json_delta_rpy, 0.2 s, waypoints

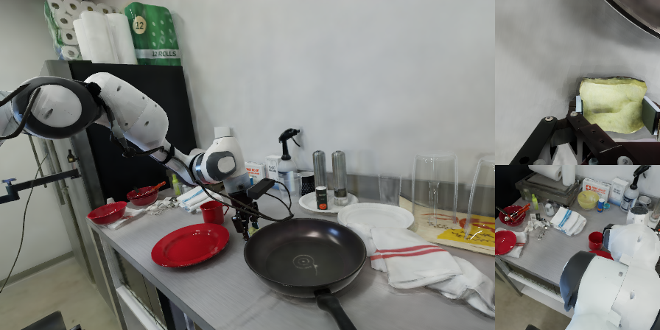R 707 -55 9, 4 -17 -99, -96 -28 1, 57. Camera 199 -615 426, 67 71 -22, 70 -70 -14

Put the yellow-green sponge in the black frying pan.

{"arm": {"position": {"x": -1.3, "y": 1.3, "z": 2.1}, "rotation": {"roll": 0.4, "pitch": -0.7, "yaw": -0.7}, "grip": 0.20}}
